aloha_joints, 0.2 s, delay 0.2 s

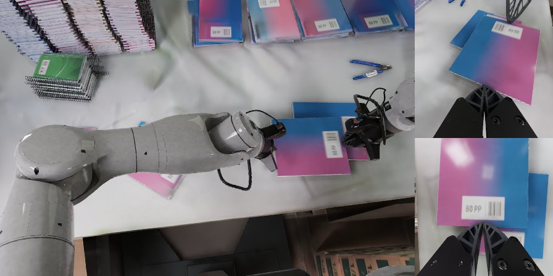R joints 24 -16 -60 -87 27 0 53, 349 -405 41, 1 25 -97, 100 -7 0, 0. L joints 20 -82 13 -86 -82 39 14, 365 -198 36, 18 -52 -84, -95 -31 -1, 0. Camera 109 8 815, 36 -4 -93, -12 -99 0
[0.344, -1.430, 0.229, -1.509, -1.423, 0.681, 0.245, 0.00, 0.424, -0.274, -1.055, -1.519, 0.476, -0.008, 0.925, 0.00]

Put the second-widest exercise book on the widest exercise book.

[0.334, -1.514, 0.228, -1.410, -1.397, 0.663, 0.162, 0.00, 0.415, -0.271, -1.052, -1.464, 0.499, -0.053, 0.945, 0.00]
